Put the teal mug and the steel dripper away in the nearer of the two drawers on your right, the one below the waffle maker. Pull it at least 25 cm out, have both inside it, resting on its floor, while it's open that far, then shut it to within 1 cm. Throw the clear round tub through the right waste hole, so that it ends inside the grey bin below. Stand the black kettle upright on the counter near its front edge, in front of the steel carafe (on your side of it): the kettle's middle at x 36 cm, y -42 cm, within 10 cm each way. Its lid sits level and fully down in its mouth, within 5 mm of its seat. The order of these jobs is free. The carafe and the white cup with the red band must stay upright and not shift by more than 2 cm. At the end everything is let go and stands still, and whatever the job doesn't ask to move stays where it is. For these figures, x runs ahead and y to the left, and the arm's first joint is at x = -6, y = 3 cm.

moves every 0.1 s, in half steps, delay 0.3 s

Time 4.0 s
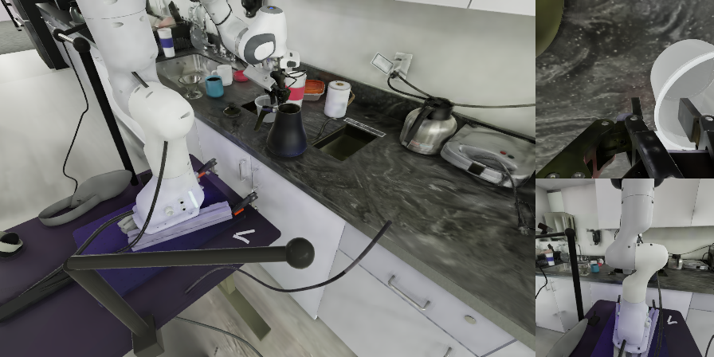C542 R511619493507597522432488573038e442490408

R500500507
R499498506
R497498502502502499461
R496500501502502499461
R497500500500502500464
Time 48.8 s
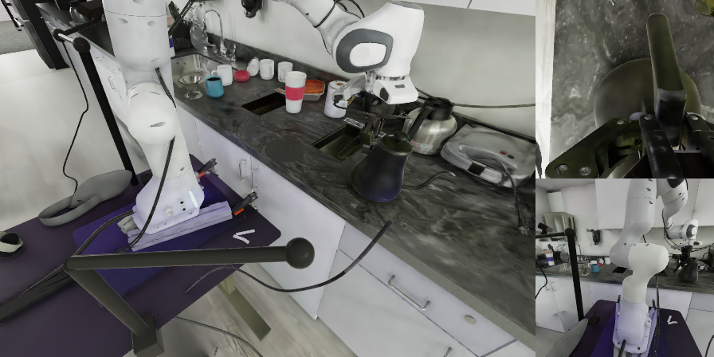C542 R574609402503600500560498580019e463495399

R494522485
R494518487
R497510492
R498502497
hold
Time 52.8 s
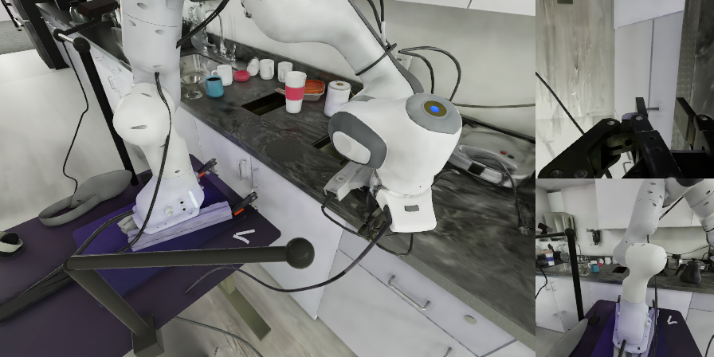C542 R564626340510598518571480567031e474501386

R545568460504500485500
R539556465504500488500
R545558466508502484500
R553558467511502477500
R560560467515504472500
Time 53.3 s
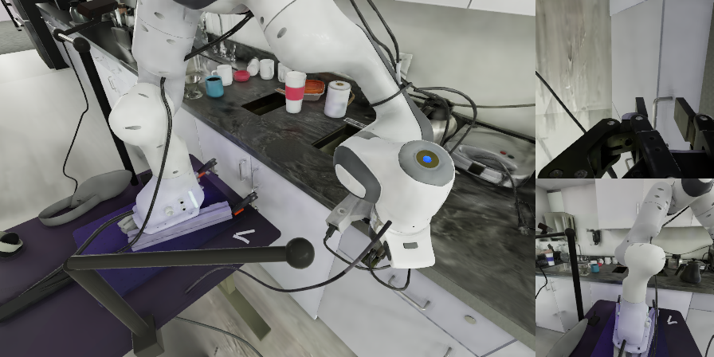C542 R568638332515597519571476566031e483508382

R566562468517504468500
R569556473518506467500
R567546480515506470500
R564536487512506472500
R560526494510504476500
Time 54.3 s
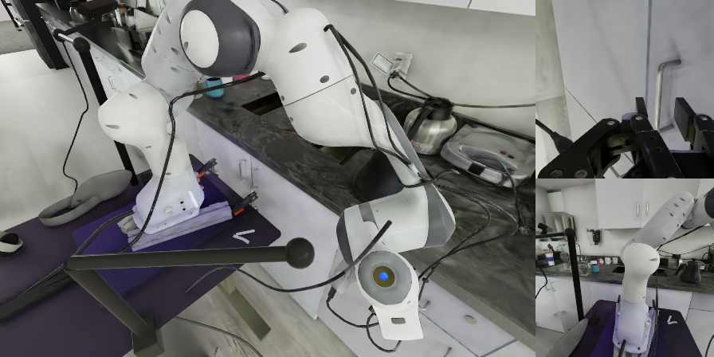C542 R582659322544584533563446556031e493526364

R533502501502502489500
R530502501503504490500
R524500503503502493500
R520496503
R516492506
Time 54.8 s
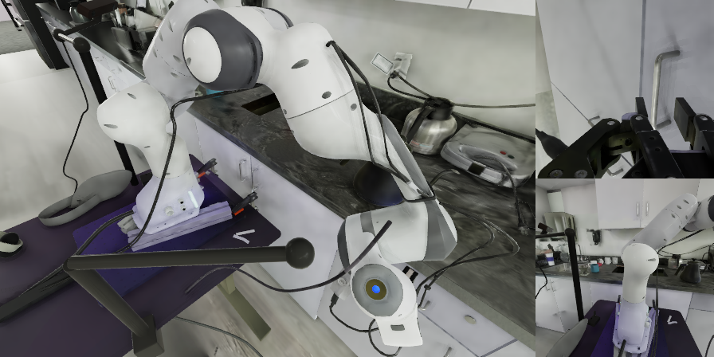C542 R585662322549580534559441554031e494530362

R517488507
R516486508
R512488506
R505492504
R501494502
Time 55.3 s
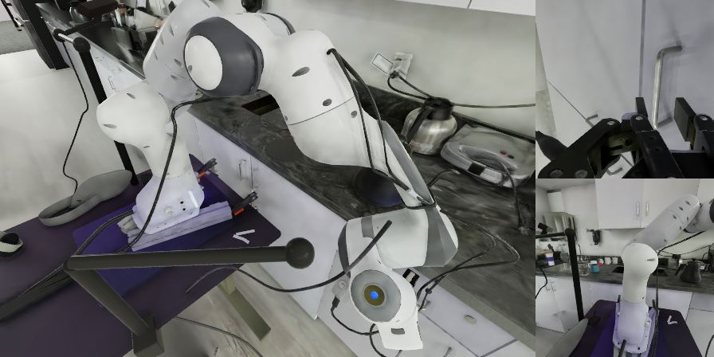C542 R587663322551579534558439554031e495531360

R497496500
R497496500
R496496501
R497496502
R497496502
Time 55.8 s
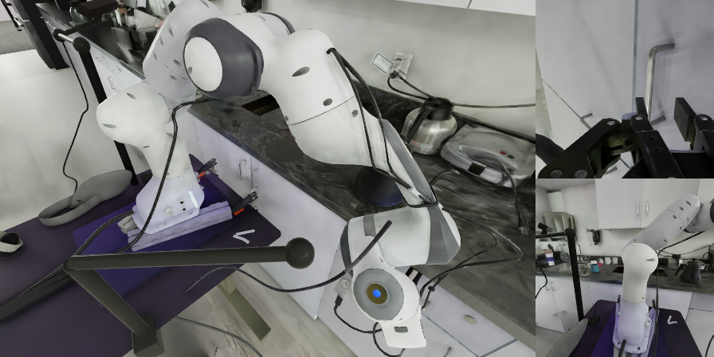C542 R588662322552578535558438554031e494531360

R497496502
R497496502
R497498502
R495500503
R495500503
R495502503
R495500503
hold
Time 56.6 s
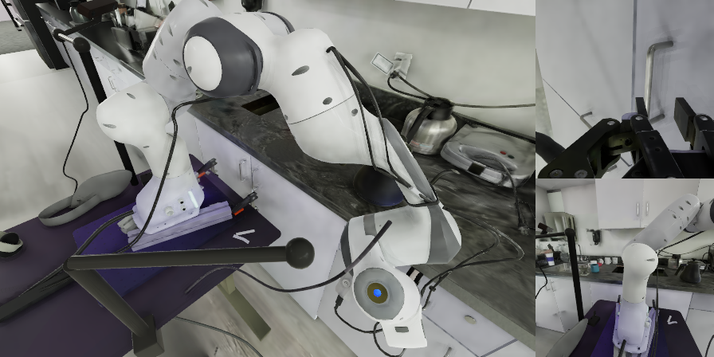C542 R589661322552578534558438553031e494531360

hold
hold
hold
hold
hold
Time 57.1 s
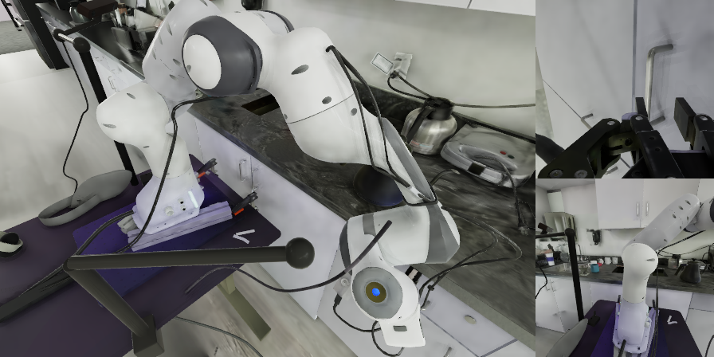C542 R588661322552578534558438553031e494531360

R509520506
R516536513
R524548517
R529560516
R533560511
R537554503
R538546498
R535538495
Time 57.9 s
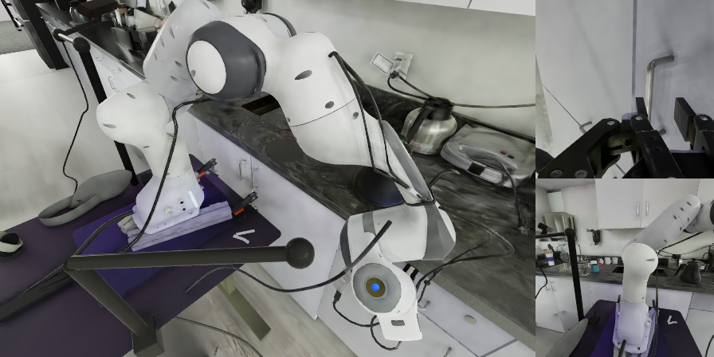C542 R589665326550579535559439553031e495532361

R531530492
R527522490
R525518490
R522516489
R520516491499504496469
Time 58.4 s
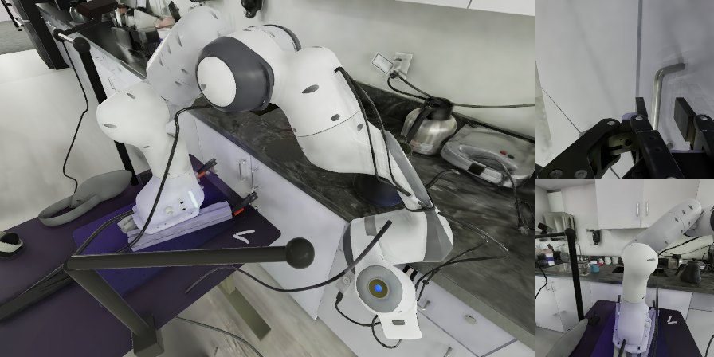C542 R591670328550579535558439554031e497536360

R520518491499504496469
R517518493499502496471
R511514495499500498480
R508508497499498498490
R509506499499498498491
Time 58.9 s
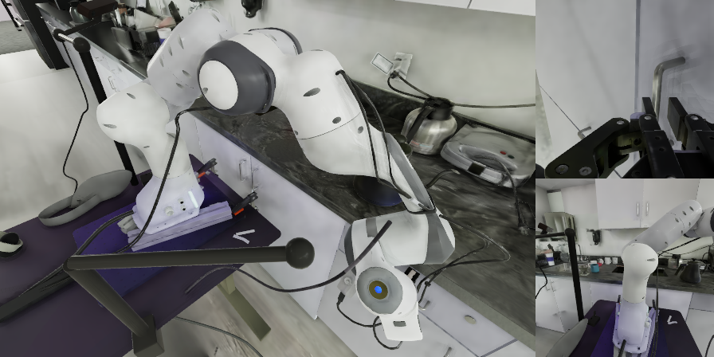C542 R593671327551579534559439553015e498537360

R509506499499498498491
R509506499499498498491
R509506499
R509506499
R509506499
R509506499
R494506485494498502491
R479506471492498506491
R457506450486498512491
R435506429481498518491
R433506430483498517491
R419506417479502519491
R416506413479502519491
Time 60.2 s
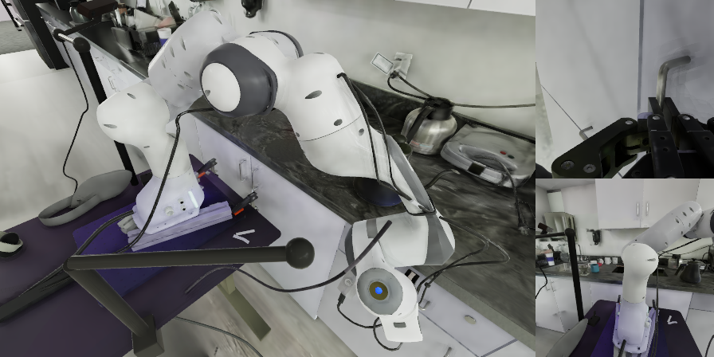C542 R593672326550579534559440554008e498538360

R415506411478502521491
R427506424481502518491
R433506430483504517491
R440508437483504514491
R444508439483504514491
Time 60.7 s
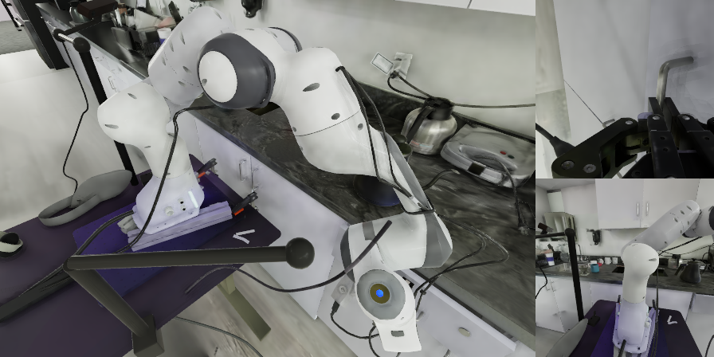C542 R585672319545585530562447558008e498536361

R447508442483504514491
R448508444483504514491
R448508444483504514491
R449508445483504514491
R448508444483504514491
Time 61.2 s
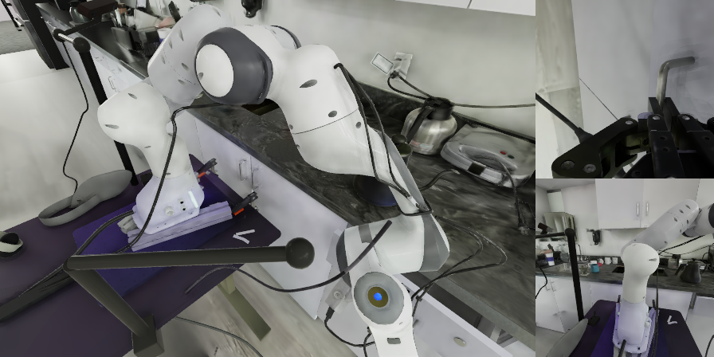C542 R580672315541587527564451560008e497535361

R453508448485502513491
R456508452486502512492
R460508455487504509491
R463506458487504509491
R464506459489504508491
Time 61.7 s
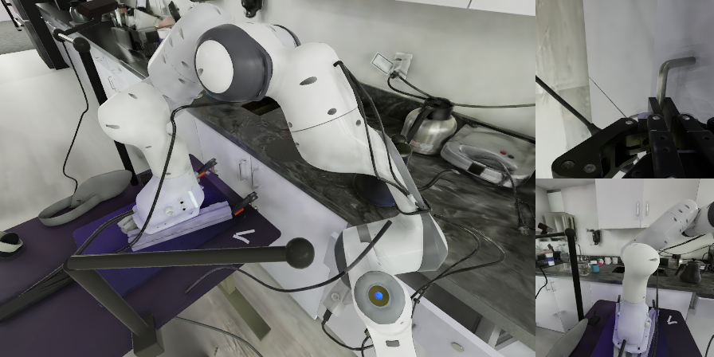C542 R578672313539589525565455561008e497535362

R464508459489504508491
R465508461489504508491
R465508461489504508491
R465508461489504508491
R470506465489504508514
R476504470489504508509
R480500475489504508518
R483492490493502507511
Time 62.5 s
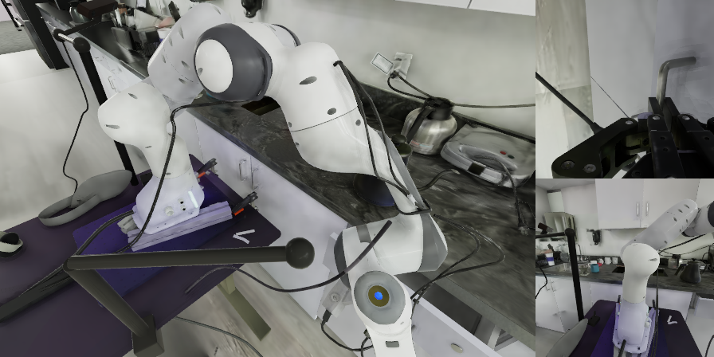C542 R577672312538589524565455561008e497535362

R474458487494498516510
R462424485496496522500
R461398483495496531510
R464382487494496533508
R471372494490498534513
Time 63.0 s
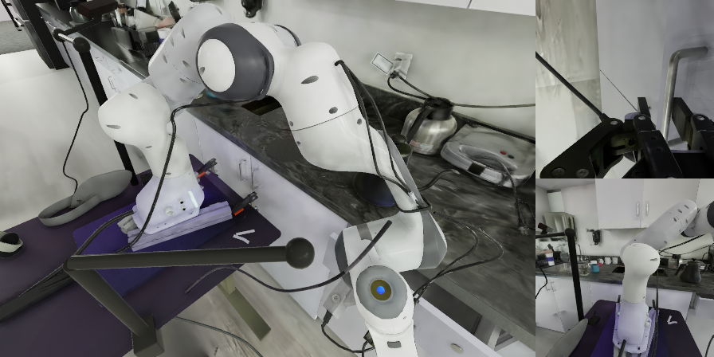C542 R577671308536592519567461563028e498534364

R478372501485498535507
R502396523482502527507
R522422541482504520500
R529446551483504514500
R527488549487504509500
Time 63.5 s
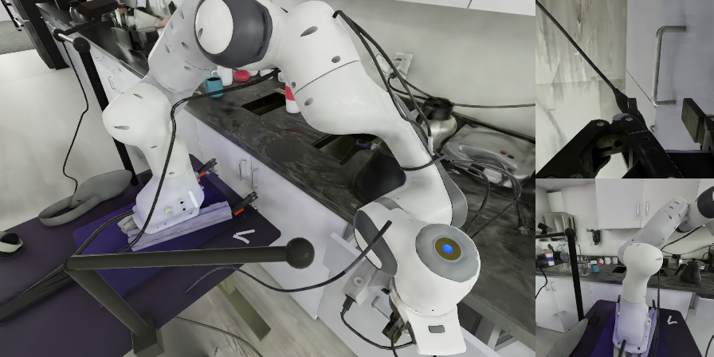C542 R577652304519598510571479567044e497527372

R527518542487504506500
R507526520491504504500
R491538501495504506500
R482544488496504505500
R471538476497504507500
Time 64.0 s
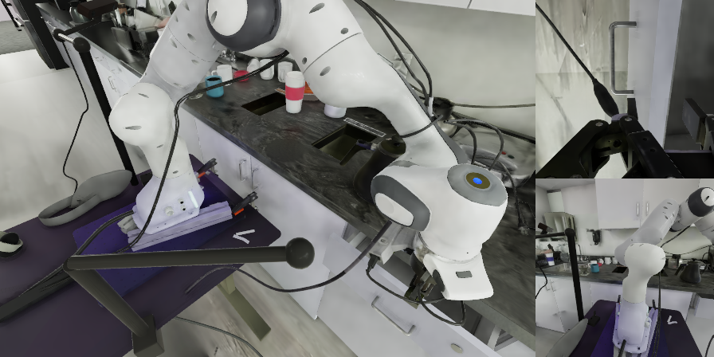C542 R587646315516599501572488568046e499525382

R468532472497502507500
R457518464496502508500
R451506459496502508500
R433498444489500515500
R414494426483500522500
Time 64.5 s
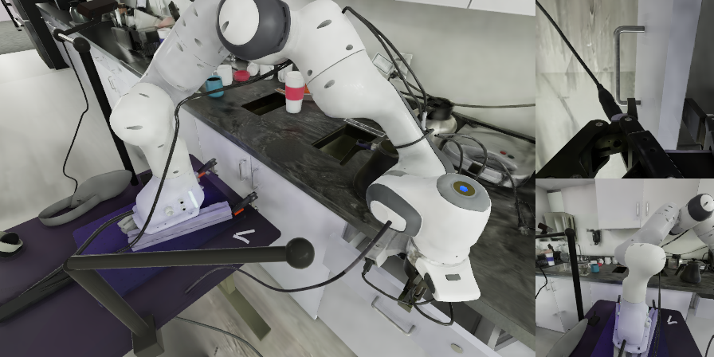C542 R586653314513599497573492568046e501529383

R410494424483502524500
R398494415480504527500
R393492411478504531500
R395492418478504531500
R392492417476504532500
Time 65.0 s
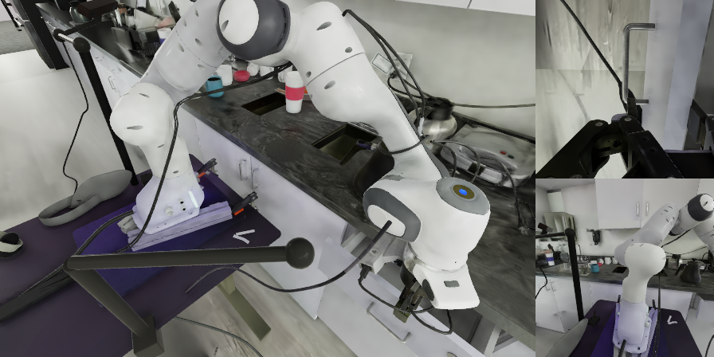C542 R580653308508599492572500569046e501529383

R393492419476504532500
R397492424478504531500
R413492439483506524500
R417494446486506522500
R423492454487506519500
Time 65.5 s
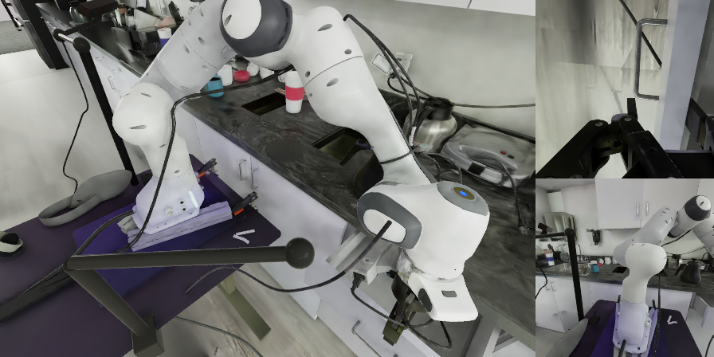C542 R569652296494598479571519568046e503531385

R426492457487504519500
R428492460488504518500
R432492463490504517500
R434492466492506516500
R435492467492506516500
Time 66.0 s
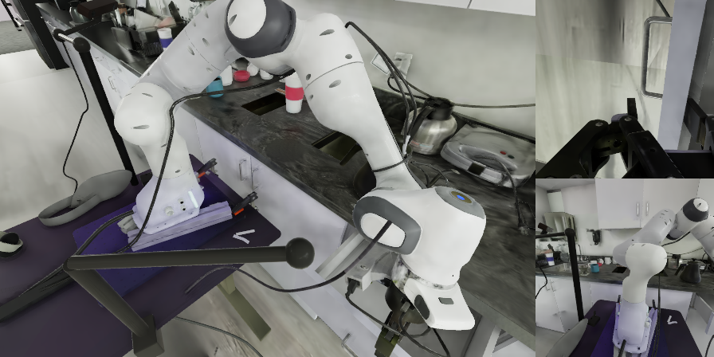C542 R562652290487595471569530566046e504533387

R435492467492506516500
R436492469492506516500
R440494471493506515500
R444494476494506512500
R448494478495506511500
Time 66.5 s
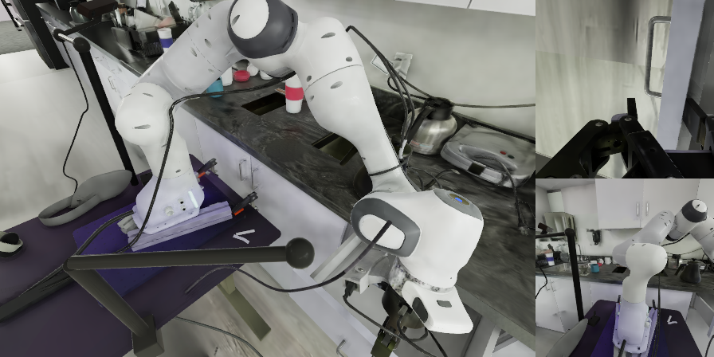C542 R559652287483593467568535564046e505534387

R450494481497504510500
R451494483497504510500
R451494483497504510500
R451494483497504510500
R455494485499504508500
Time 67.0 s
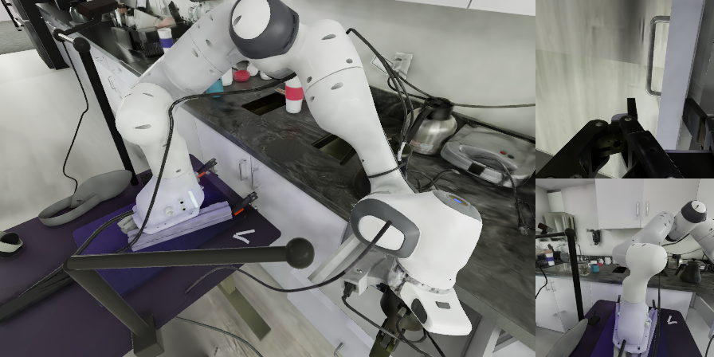C542 R557652285482592466568537564046e505534388

R460494489500504507500
R467496494502504506500
R476496500
R482496503
R489496505
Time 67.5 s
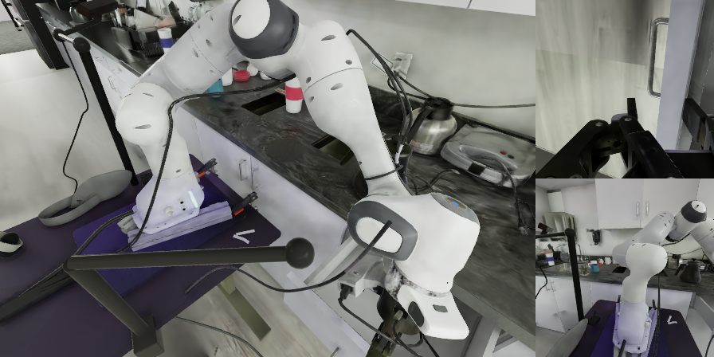C542 R554651283479591464567540563046e505534388

R493498507
R499498508
R500496507
R502496506
R503498505
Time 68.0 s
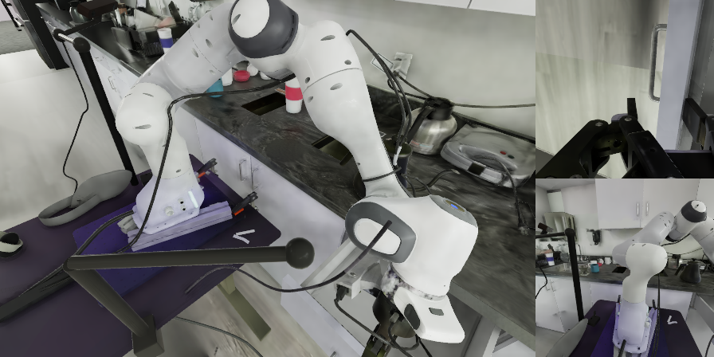C542 R551651282477590464567542562046e505534388

R503498505
R505498504
R507498503
R507500503
R508500501
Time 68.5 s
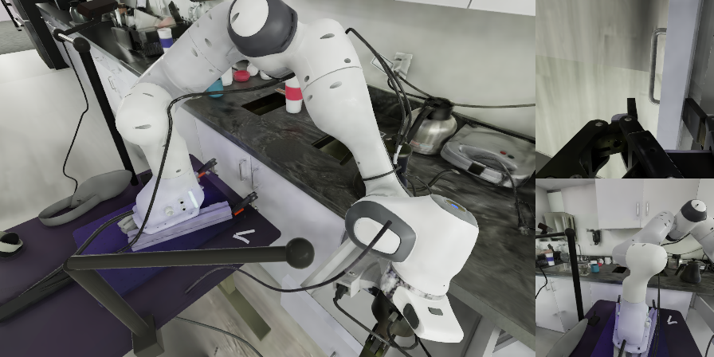C542 R551651283476591465567541562046e505534388

R508502501
R508502501
R508504501
R507502500
R506502498
R505500497
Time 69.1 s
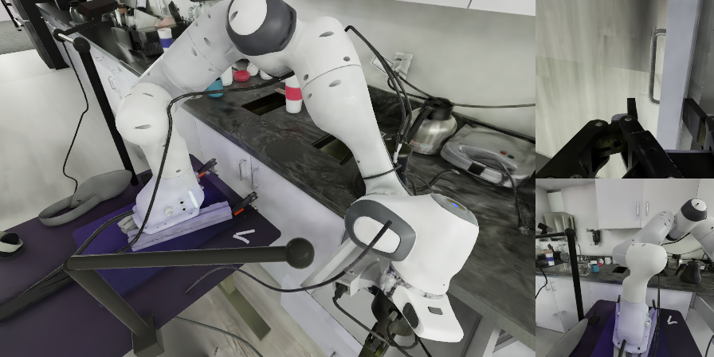C542 R551651283476591466567541562046e504533387

R505500497
R505500497
R517466524
R527432552501496502500
R518426581505494504500
R500432600510494507500
R479448608513494511500
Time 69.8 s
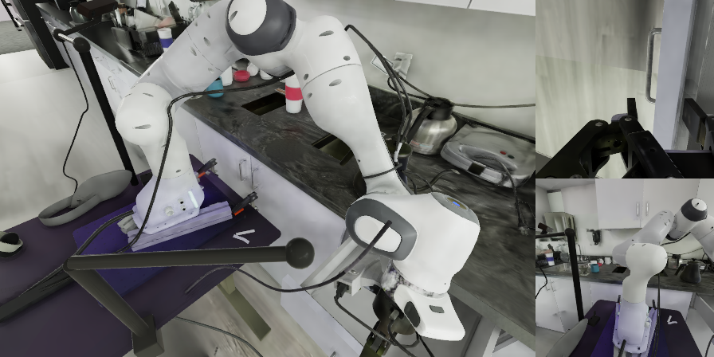C542 R552650284477591466567540563046e504532388

R467468585510496510500
R460476582508496511500
R457478584509496513500
R457476594512494514500
R462478578510496510500
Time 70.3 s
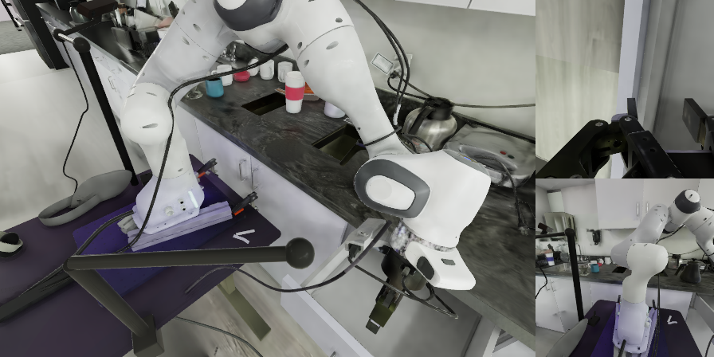C542 R556640299477592470561538569046e498523394

R460476582510494510500
R458476586511494512500
R455476596512492514500
R461478579510494510500
R461478579510494510500
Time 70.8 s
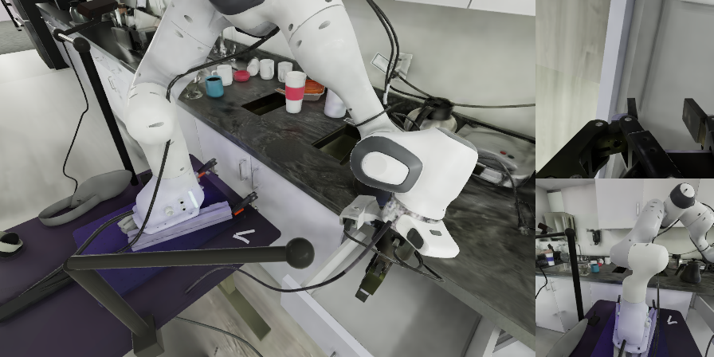C542 R553637314473593474555537575046e493516399

R457478582508494511500
R454478591509494513500
R460482575508496511500
R461482579508496511500
R457482582508494511500
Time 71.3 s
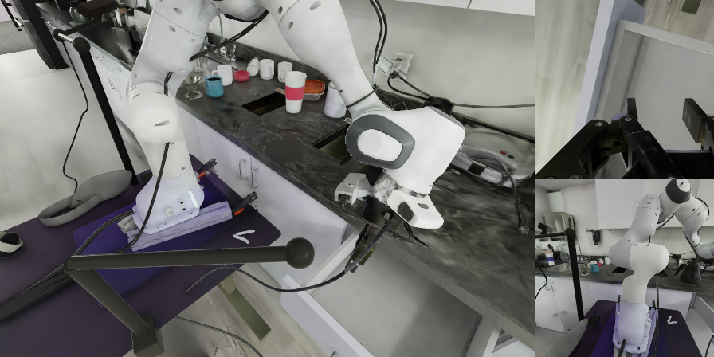C542 R550633328469593478548535581046e487511402

R455480588509492513500
R460484575507496510500
R459484578507494510500
R457484582508494511500
R454484591509492513500
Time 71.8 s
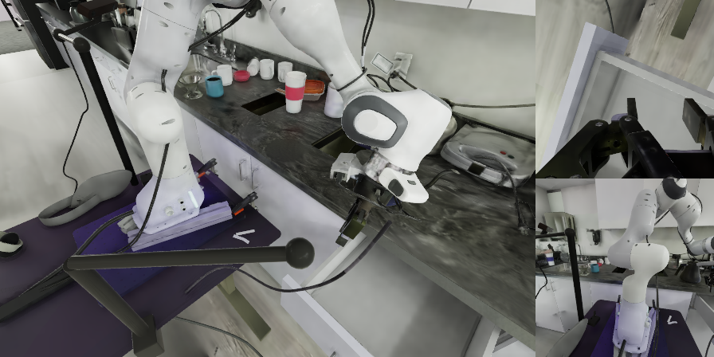C542 R547630343465592481540532586046e481506405

R459486578508494511500
R459488581507494510500
R459488583506492513500
R455486593508490514500
R461490577505494511500
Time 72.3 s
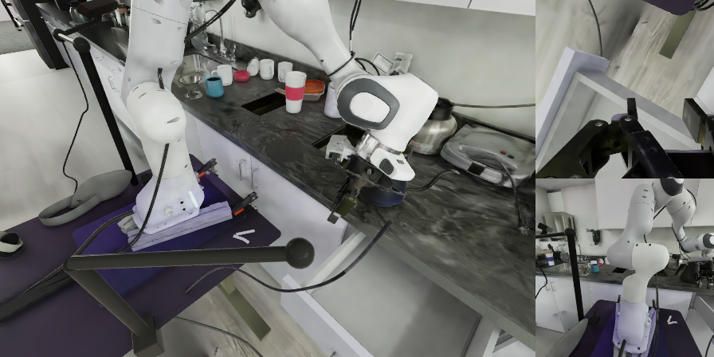C542 R543627357462591483531530590046e475502406

R459490578505492511500
R456490580505490511500
R452490588506488513500
R457492574505492511500
R456492576504490512500
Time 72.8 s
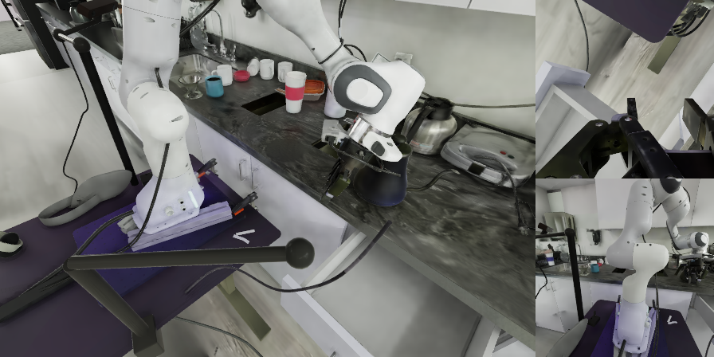C542 R540625372458590484522527594046e470499407

R454492577504488512500
R451492586504484512500
R456496570503488510500
R453496572503486510500
R452496574503486510500
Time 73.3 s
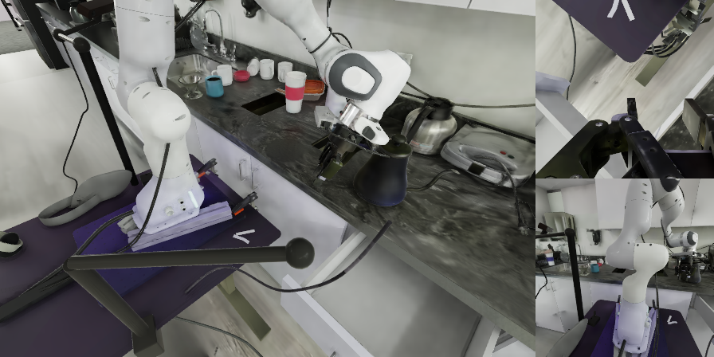C542 R535623387455588484510523597046e466497407

R449496583504482512500
R454498567503486510500
R453498568501484512500
R449500570501482512500
R446500580503478510500
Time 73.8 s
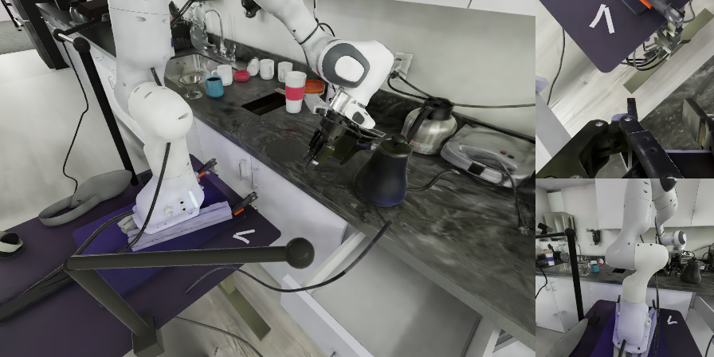C542 R531621402454587481497520598046e462496408

R452502564501482509500
R450502565501478509500
R447502564503476510500
R444502574503472510500
R450502557501478509500
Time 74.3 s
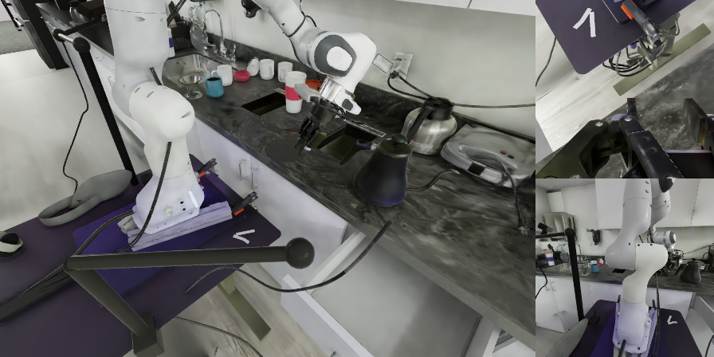C542 R526620416455586477483517597046e460495410

R450504560501476509495
R447504560501474509495
R444506569501472509500
R449506553500476510500
R446506555499476508500
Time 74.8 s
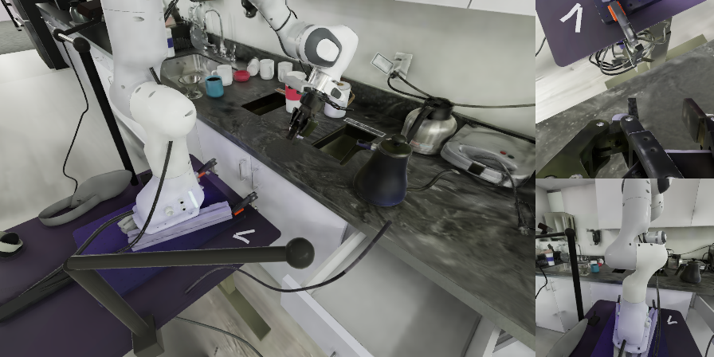C542 R521619430458586472468515593042e457495412

R447506557500474507500
R444506567500472507500
R454506552500478507500
R453506555501476504500
R454506560501476504500
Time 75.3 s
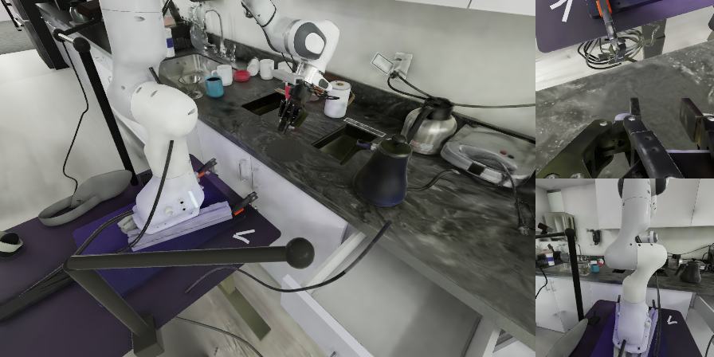C542 R514619444462586466452513587041e455494414

R451504569502474503500
R459506556502478503500
R458508559503478500500
R458508562503478500500
R455508571504476499500
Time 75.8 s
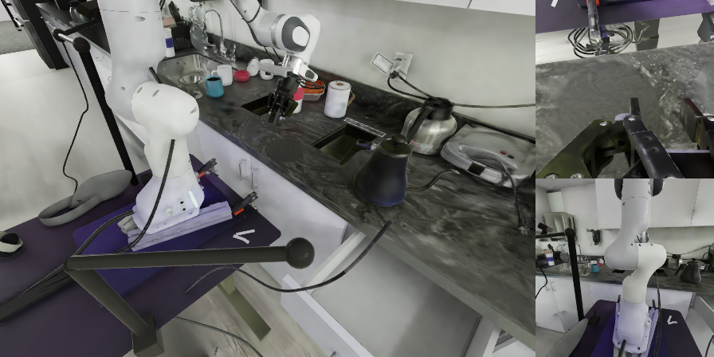C542 R506618457467587463439511579041e452494417

R462510557503480500500
R461510559504480499500
R458510562504480499500
R454510570506478498500
R461512555504482499500
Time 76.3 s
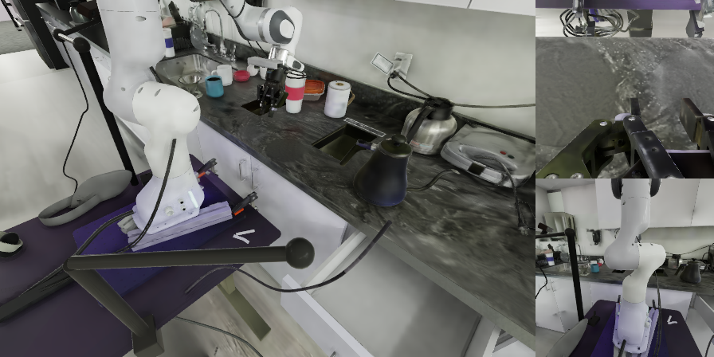C542 R499616470475589462429510570041e449494419

R458510559504482499500
R458510562506482498500
R452510571509480499500
R459512556504482499500
R457512557506482501500
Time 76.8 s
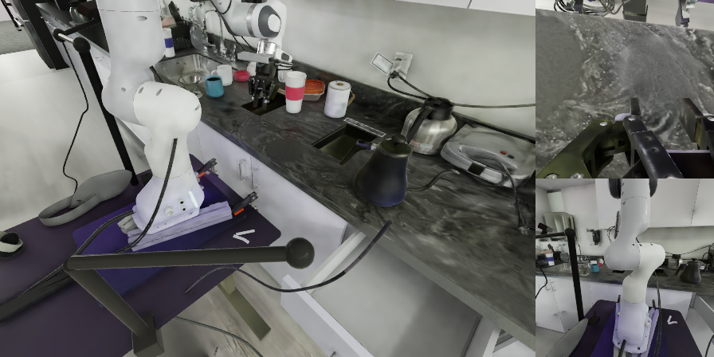C542 R493615483482592464421509561041e447494420

R458512562507482500500
R453512572509480499500
R460516558504484499500
R457516560506484501500
R457518564507484500500
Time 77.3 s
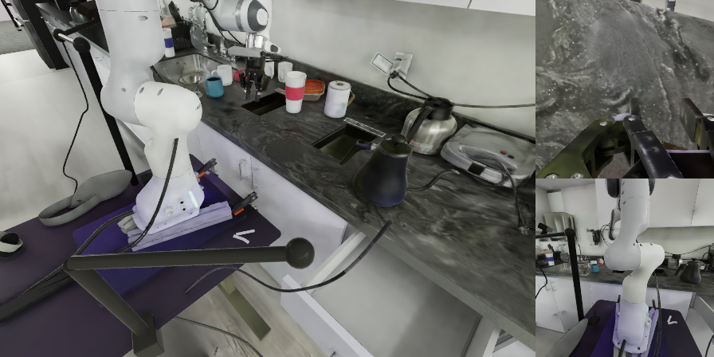C542 R485613496489594469415507551041e444494422

R454520574509482499500
R461524559506484501500
R459524563506484501500
R460526568506484501500
R455526578507482500500
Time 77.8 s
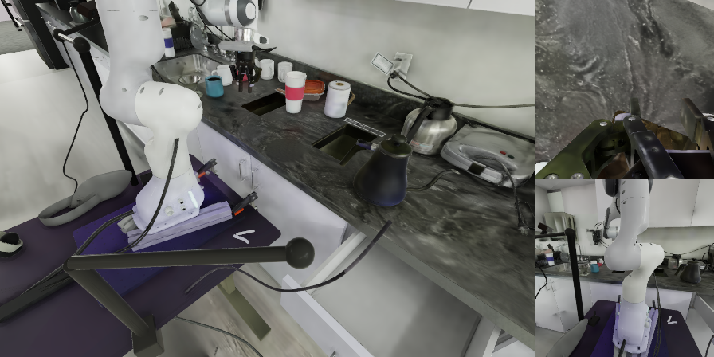C542 R477610508495597476410506543041e442494423

R462528564506484501500
R459528566506484501500
R459528571507482500500
R455528578508480501500
R462530564506484501500
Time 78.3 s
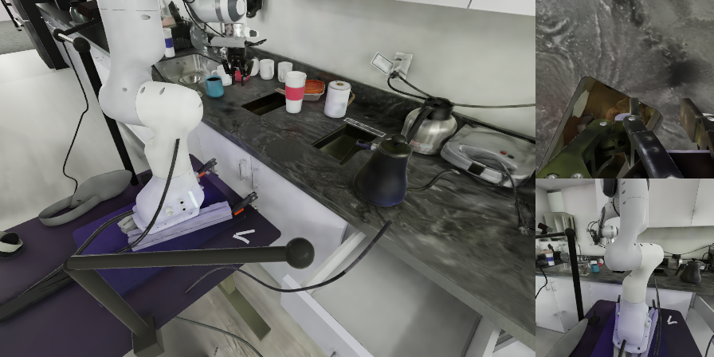C542 R470608521499599484406504534041e440495425

R460532565506484501500
R459532571506484501500
R453532580508482501500
R461534567506484501500
R458536569507484503500
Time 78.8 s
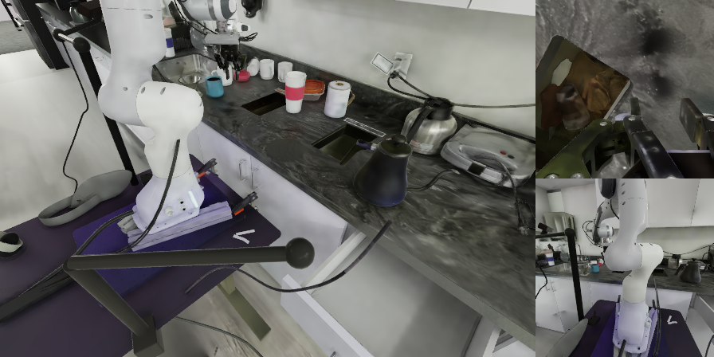C542 R462606533502600493403503525041e439496429

R459536573507484503500
R455536578507482503500
R460538568505486504500
R462544561504486502500
R469548554502488503500
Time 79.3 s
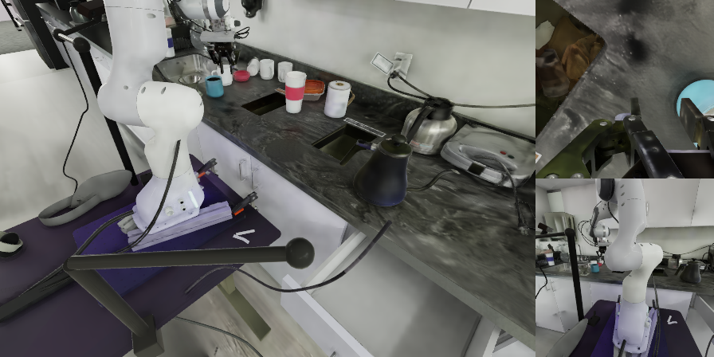C542 R455604546502600502401502516041e439498433

R473550548501490502500
R476550542500492503500
R479550537498492501500
R480548531498494501500
R482548527497494502500
